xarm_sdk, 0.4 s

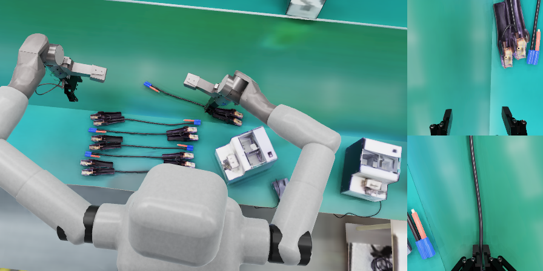R 489 -19 13, 11 32 -94, 94 -33 0, 5. L 466 455 110, 0 0 -100, -100 -1 0, 69. Camera -16 -40 1217, 31 2 -95, 10 -99 1
right.set_servo_cartesian([488.9, -19.4, 12.8, 179.8, -19.7, 70.7])
right.set_gripper_position(60)
left.set_servo_cartesian([465.8, 454.8, 110.2, -179.9, 0.2, -89.6])
left.set_gripper_position(841)

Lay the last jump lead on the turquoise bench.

right.set_servo_cartesian([488.5, -19.5, 64.4, 179.9, -19.7, 70.6])
right.set_gripper_position(0)
left.set_servo_cartesian([465.6, 454.8, 110.0, -180.0, 0.2, -89.6])
left.set_gripper_position(849)
